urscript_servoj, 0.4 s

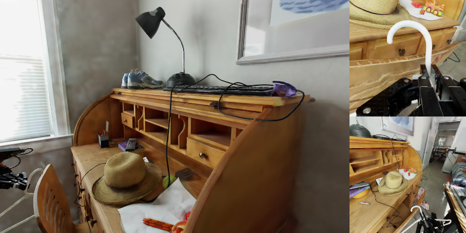R joints 39 43 19 -124 -65 87 -22, 348 175 53, 44 -86 -26, -82 -50 26, 7. Camera 235 -677 451, 77 62 -18, 63 -78 0
servoj([0.6756, 0.7549, 0.3403, -2.1703, -1.1368, 1.5170, -0.3903])
rq_move(233)

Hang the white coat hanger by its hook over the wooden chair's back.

servoj([0.6823, 0.8152, 0.3126, -2.1329, -1.1637, 1.5387, -0.3733])
rq_move(254)
